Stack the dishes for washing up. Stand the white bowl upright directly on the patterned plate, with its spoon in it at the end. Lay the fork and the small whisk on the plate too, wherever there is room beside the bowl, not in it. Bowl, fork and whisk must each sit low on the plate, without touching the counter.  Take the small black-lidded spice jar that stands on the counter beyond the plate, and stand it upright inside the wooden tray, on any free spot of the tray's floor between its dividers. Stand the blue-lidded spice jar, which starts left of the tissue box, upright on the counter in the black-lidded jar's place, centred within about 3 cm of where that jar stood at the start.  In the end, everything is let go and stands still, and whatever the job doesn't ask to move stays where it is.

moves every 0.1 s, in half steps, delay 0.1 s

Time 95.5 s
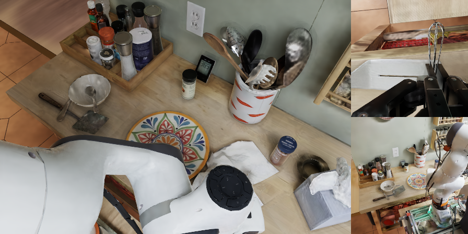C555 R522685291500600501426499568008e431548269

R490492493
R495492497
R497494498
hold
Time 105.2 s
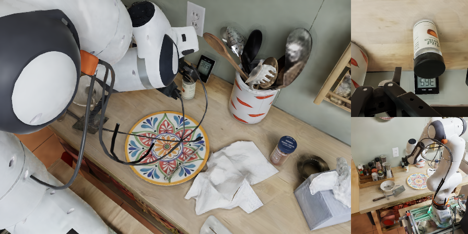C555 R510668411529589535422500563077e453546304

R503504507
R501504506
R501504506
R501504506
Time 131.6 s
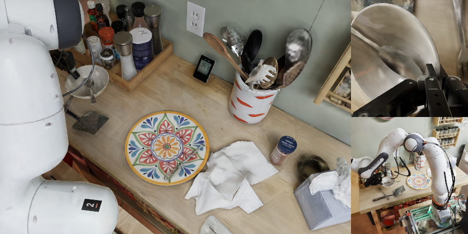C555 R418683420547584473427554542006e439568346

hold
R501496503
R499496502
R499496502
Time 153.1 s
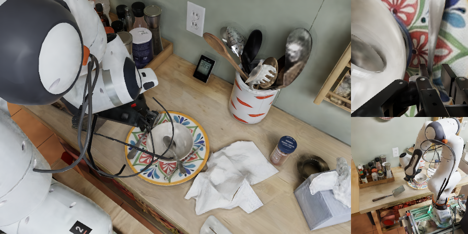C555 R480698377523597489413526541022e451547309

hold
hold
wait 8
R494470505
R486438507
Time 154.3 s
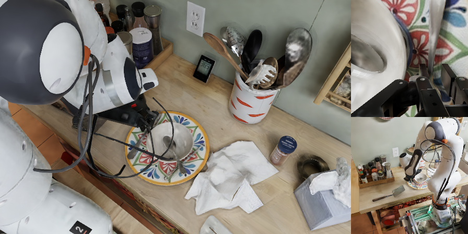C555 R481698377523597489413526541022e451547308

R504402501503504499500
R522372489506508499500
R545378473509512497500
R560398461511514498500
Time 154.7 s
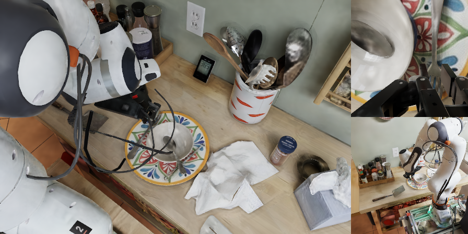C555 R483689380524597491415525546022e449546303

R568422450511514498500
R571444445511514502500
R573454443511514502500
R572456447511514502500
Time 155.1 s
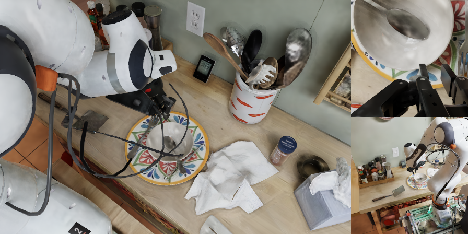C555 R496678376526596495420525555022e445544292

R571462452513512502540
R572466457514512500540
R573472460514510500540
R576476460516512498540
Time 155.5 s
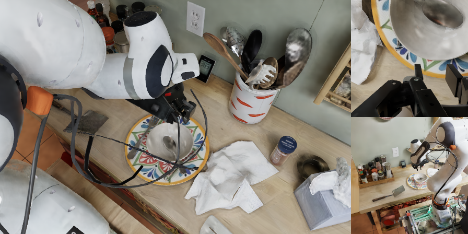C555 R510673371526596498426522564038e445544288

R577478461516512498534
R579480462516512498525
R581484463514510497517
R583486467514510497508
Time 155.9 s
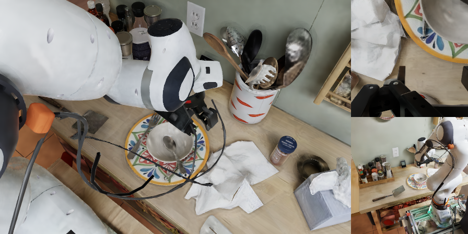C555 R523671366527596502433517573072e446544287

R586490469514510497500
R590492471511510498500
R592496475511510498500
R593496476511510498500
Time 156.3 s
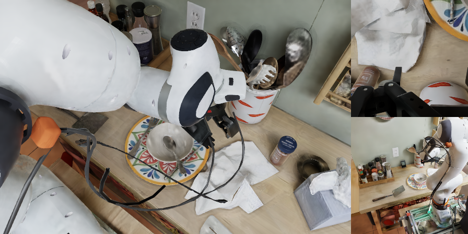C555 R536669360530595507440513579076e449544287

R592498478513510499500
R594498479513510499500
R594498479513510499500
R593496481513510499500
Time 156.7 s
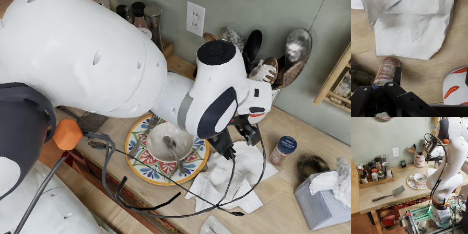C555 R551669356532594510447509584076e454545290

R589496483513510499500
R579496486510510500500
R567496490510506500500
R554496495507504500500
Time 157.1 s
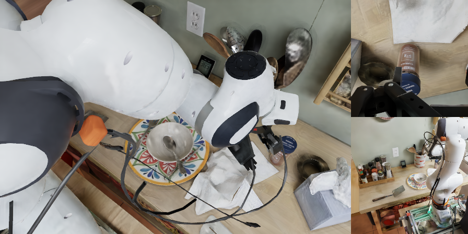C555 R564669351534593513454505588076e460546294

R542496499507502500500
R532496502507500500500
R524496507506500499500
R519496508
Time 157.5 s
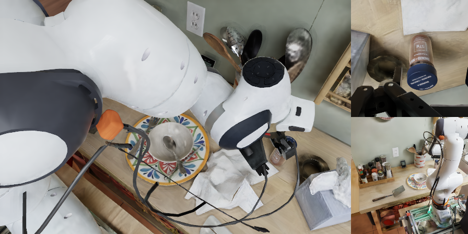C555 R571669349535593514457503590076e463547297

R516494508506498499500
R516494508507498500500
R515494506507498500500
R513494506
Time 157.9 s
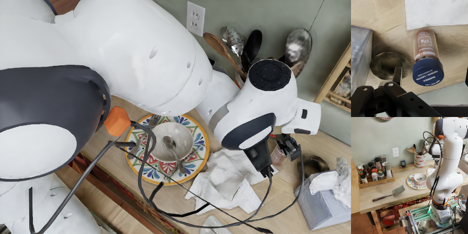C555 R574669348536592515459502591076e465547299

R506494509
R501494513
R497494512
R497494512
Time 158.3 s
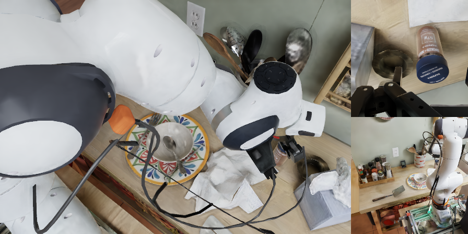C555 R576669348536592515459501591076e466548300

R495494511
R495494511
R495494511
R496494507
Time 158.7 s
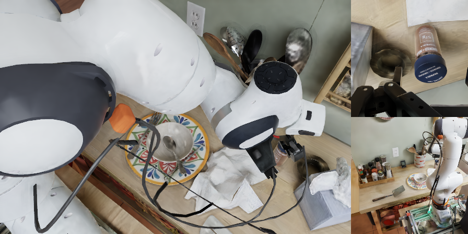C555 R576669349535592516458500591076e466548300

R498496503
R497496501
R498496499
R497498498
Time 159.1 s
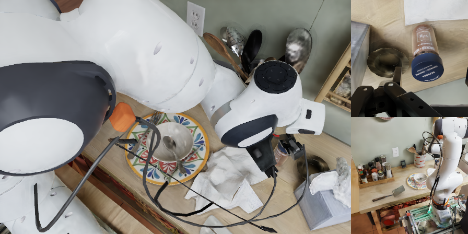C555 R576669349535592517457500590076e465548300

R496498499
R496498499
R496498499
R496498499
R496498499
R496500499
R496502499
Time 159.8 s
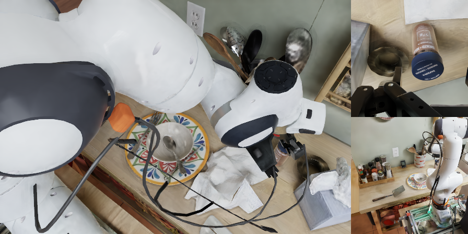C555 R576668349536592517457500590076e465548300

R496502499
R496502499
R496502499
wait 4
R514522507
R530546516
R545568523
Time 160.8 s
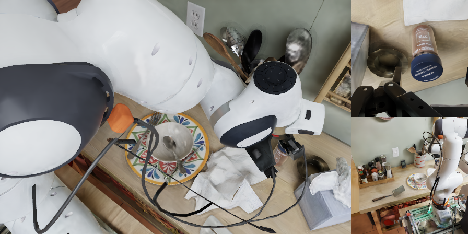C555 R575669349535592518458499591076e466548300

R561584527
R565582525494500498500
R565572518494502498500
R559556513
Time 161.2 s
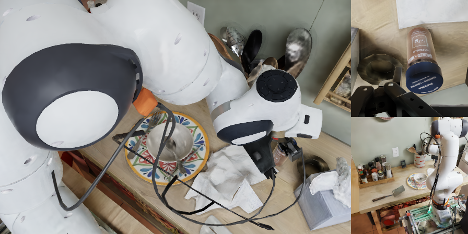C555 R578677353534592518457498590076e471551308

R552542509
R542530506
R535524505
R531518504
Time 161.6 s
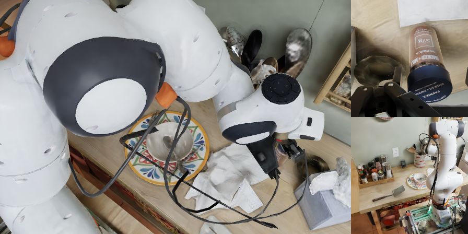C555 R582682354534593517458499591076e476554313

R528514502
R526514501
R524512500
R523514501499500497460
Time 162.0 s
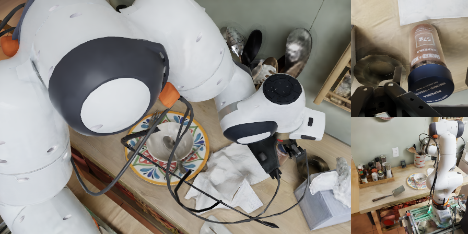C555 R583683354534593517458499591076e477555313

R522514500499500497460
R519514501499500497460
R514510500498500499460
R509506501498500499460
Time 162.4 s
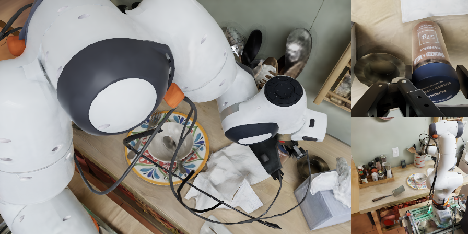C555 R585684354535592517458500591052e478556314

R502504501500500500460
R497504501500500500460
R496504499499500502460
R494504498
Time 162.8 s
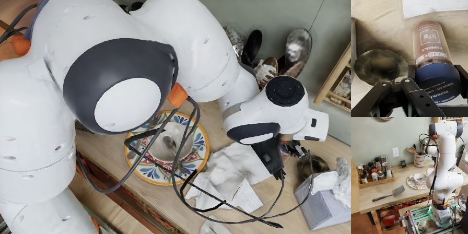C555 R586684355536592517458500591049e479556315

R494504498
R494504498
R494504498
R486478495
R477454491
R457436481
R438420475
R440426478
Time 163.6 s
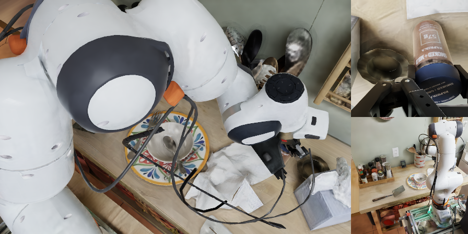C555 R585682353536592514457503590049e477555314

R447440486508502503490
R460456492508502503490
R473468496506502502490
R479472498
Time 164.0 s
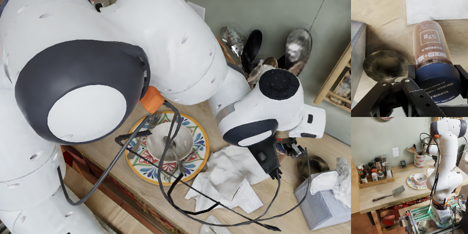C555 R580677351535592515457502590049e472551309

R486474500
R487474501
R490478500
R493486500
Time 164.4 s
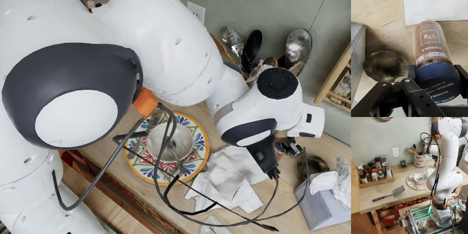C555 R579675351535592516457501590049e470550307

R497494498
hold
R503506499
R504506501
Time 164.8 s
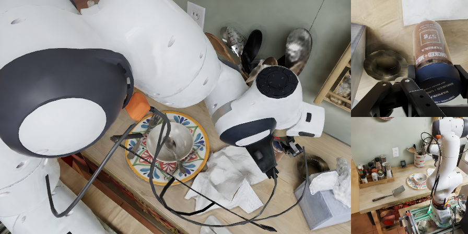C555 R578673351535592517458499591049e469549305

R506504502
R506504502
R506504502
R506504502
R506504502
R506504502
R508502503
R508500503
R508498503
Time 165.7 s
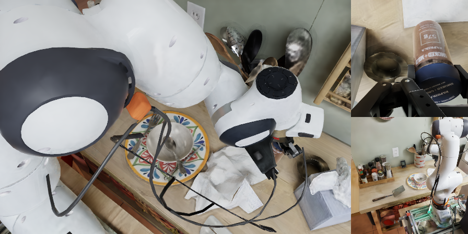C555 R578674351535592517458500591049e469550305

R505498503
hold
hold
hold
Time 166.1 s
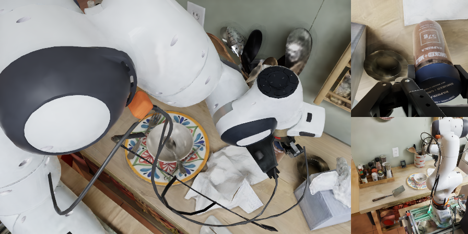C555 R578674351535592516458500591049e469550306

hold
R477496520
R454492539
R450492538
R435488543
R425484539
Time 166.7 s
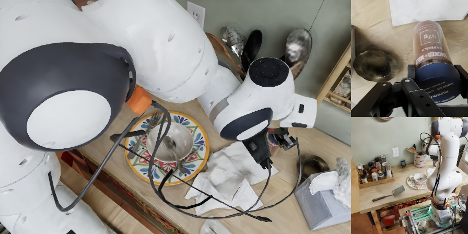C555 R575674357535592515457501590049e468550306

R414480541
R429482527
R425482529
R423484532
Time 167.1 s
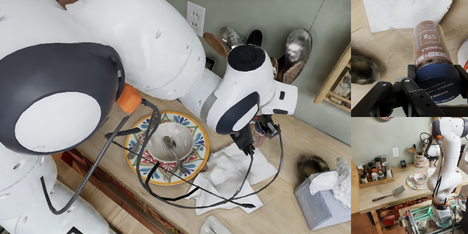C555 R566673365536592515457502591049e466548304

R413484543
R427488530
R423488532
R421488531
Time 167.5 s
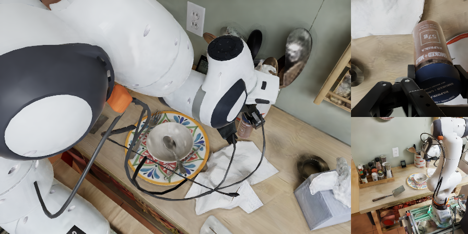C555 R558672372536592517457500590049e463547302

R412488537
R428488524
R425490524
R424490526
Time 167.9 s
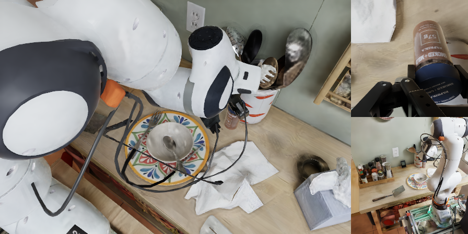C555 R548672380536592518457499590049e461547302

R414490534
R430490520
R429492522
R430492525
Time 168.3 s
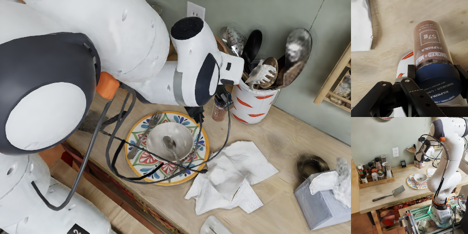C555 R539672387535592518457499590049e459547302

R422492534
R437492522
R441492530
R446494536
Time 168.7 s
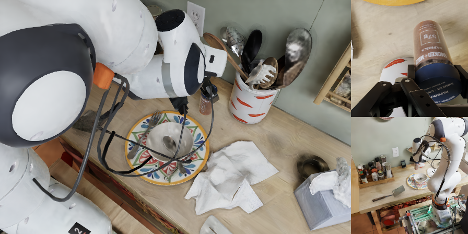C555 R529672393535592518457498590049e457546303

R442496550
R457496538
R467506548
R480516559494502498490
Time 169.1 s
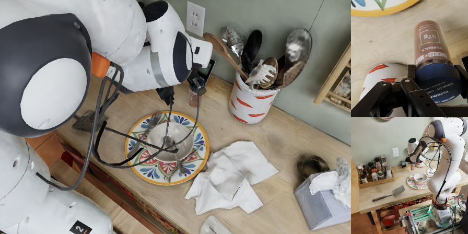C555 R521672401534592519457497590049e456547305

R482522573494502498490
R488520557494502498490
R493528556494502498490
R501530549494502498490
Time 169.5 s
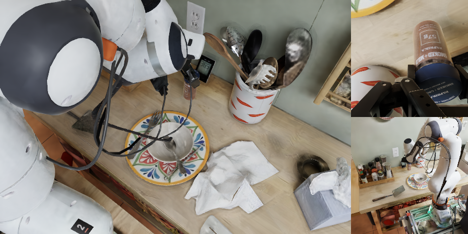C555 R517674410534592519457498590049e458549311

R505530547
R505526539
R504528529
R504526519
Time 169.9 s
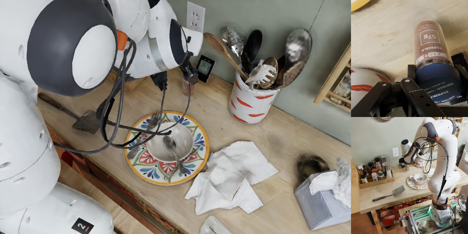C555 R517678417534592518458498591049e460551318

R504524512
R503520507
R504518505
R502518504
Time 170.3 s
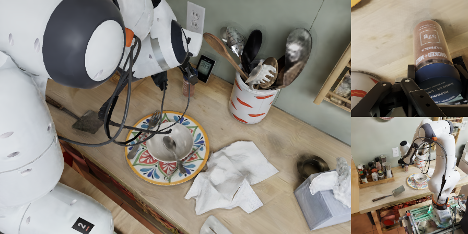C555 R517682419535592517458499591049e461553322

R502514504
R501512503
R502510501
R502506501
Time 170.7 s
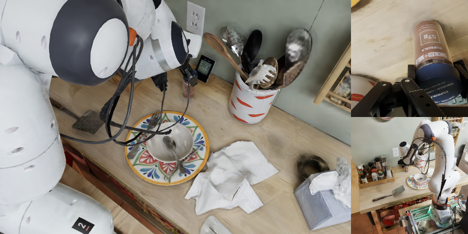C555 R517684420535592516458500591049e462554324

R503504499
R501504498
R501504498
R501504498
R501504498
R501504498
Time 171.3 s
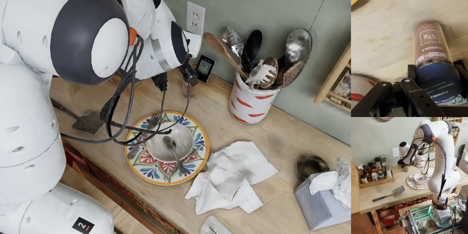C555 R517684420535592516458500591049e462554324

R501504498
R501504498
R501504498
R501504498
R501504498
R499504497
R499504497
R499504497
R499504497
R499504497
R499504497
R499504497
R499504497500500500527
